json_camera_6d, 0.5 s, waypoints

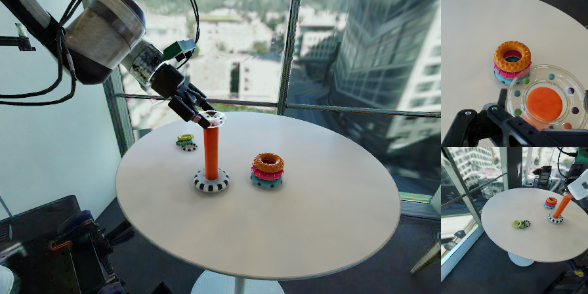R -22 -71 569, 76 62 21, -14 47 -87, 83. Camera 417, 1 -88 -48
{"arm": {"position": [-0.022, -0.071, 0.569], "rotation": [0.639, -0.630, -0.441, -0.142, 0.467, -0.873], "gripper": 0.083}}

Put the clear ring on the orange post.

{"arm": {"position": [-0.022, 0.031, 0.628], "rotation": [0.642, -0.612, -0.461, -0.166, 0.477, -0.863], "gripper": 0.043}}
